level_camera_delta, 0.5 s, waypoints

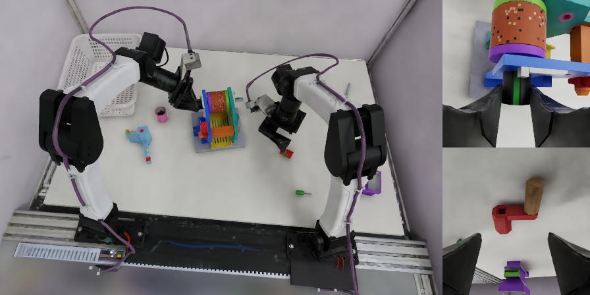R 229 771 435, -3 100 -6, 54 7 84, 85. L -68 676 503, 85 53 -1, 18 -29 -94, 32. Camera 829, 1 89 46, 100 -1 0

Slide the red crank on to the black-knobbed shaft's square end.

R499523499499500501501 L503497499501501497468
